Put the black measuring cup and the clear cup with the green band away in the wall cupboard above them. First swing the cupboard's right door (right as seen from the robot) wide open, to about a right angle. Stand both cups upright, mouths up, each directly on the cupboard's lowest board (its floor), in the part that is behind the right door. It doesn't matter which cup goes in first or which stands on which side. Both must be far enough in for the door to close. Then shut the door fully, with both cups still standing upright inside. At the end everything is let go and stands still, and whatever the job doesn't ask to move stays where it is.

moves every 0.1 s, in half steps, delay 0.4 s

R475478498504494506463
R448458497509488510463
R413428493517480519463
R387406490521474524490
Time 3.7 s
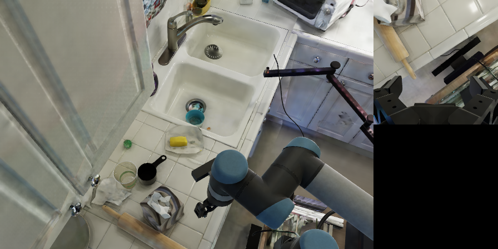C559 R523735326498600501585502553085

R369392488526470528471
R359382486527466531485
R389408489524474523500
R388406488523472525500
R383402489523472525500
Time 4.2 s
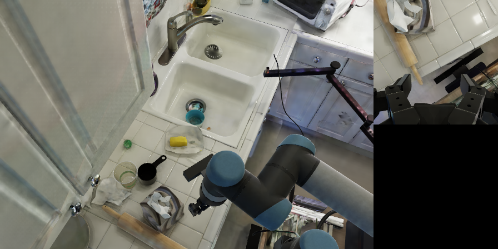C559 R515728325491599507581504559055

R371392488526468528500
R360384487528466529500
R354378487529464531500
R388408488524472523500
R388406488523472525500
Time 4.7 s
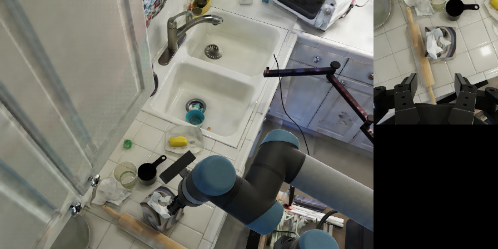C559 R498714324477596516571506570048

R384404487523472525500
R371392486526470528500
R375396488525472526500
R384402487524474523500
R417430490517480517500
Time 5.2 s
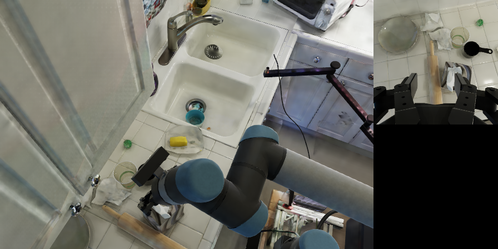C559 R477696323458588524557505582048

R445456493511486510500
R470478496506492506500
R484490497
R492498497
R497500497
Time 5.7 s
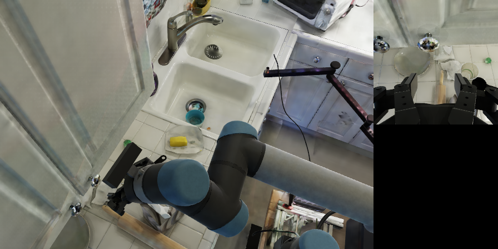C559 R460681321444578527545501589048

R497502497
hold
hold
hold
hold
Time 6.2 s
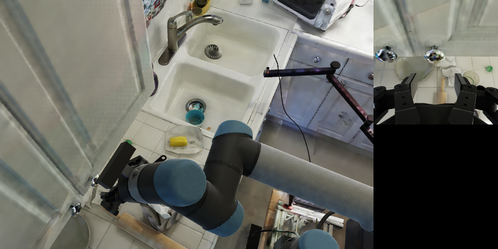C559 R457679321442576527542500591048

hold
R480512510
R441534528
R422544536
R431538533
R451528525
R471516517
R485508512
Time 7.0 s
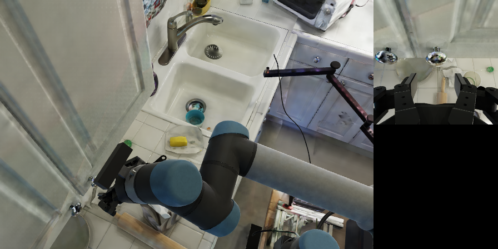C559 R454681321442577527542500591048

R493502508
R497500508
R500498506
R501498504
hold
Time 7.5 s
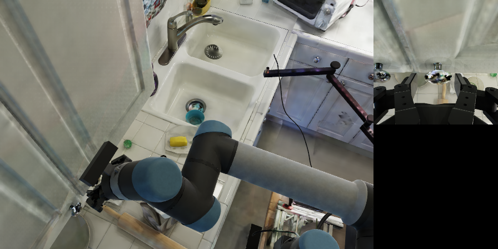C559 R447685324442577527542500591048

hold
hold
R501500498500500500460
R501500498500500500460
R501500498500500500460
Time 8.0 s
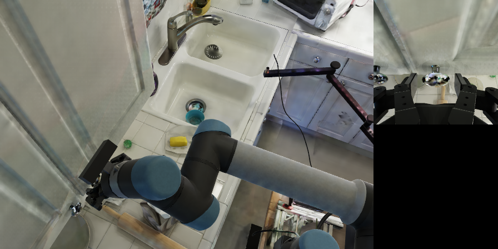C559 R447685325442577527542500591048

hold
R501500498500500500460
R501502498500500500468
R501502498500500500468
R512502496500496500468
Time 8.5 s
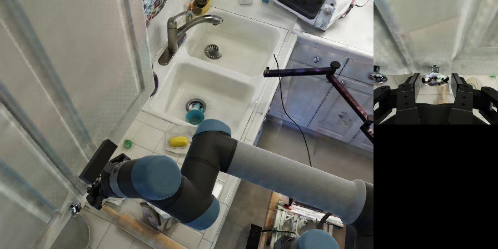C559 R447685325442577527542500591040

R524500492500492500490
R534500489500488500490
R541500485500486500490
R543500486500484500490
R545500486500484500490
R547500487500484500490
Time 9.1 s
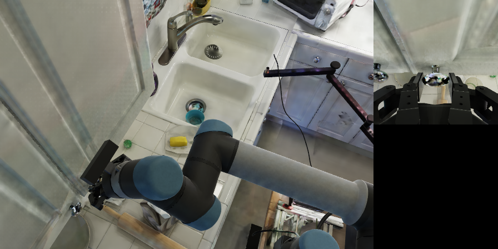C559 R447685325441576527542500591032

R547500487500484500490
R549500488500482500490
R546500489500484500490
R548500489500484500490
R548500491500484500490
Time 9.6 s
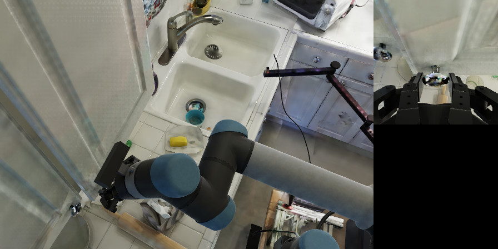C559 R453685323440576522535500594032

R549500492500484500490
R549500492500482500490
R547500493500484500490
R549500494500484500490
R548500496500484500490
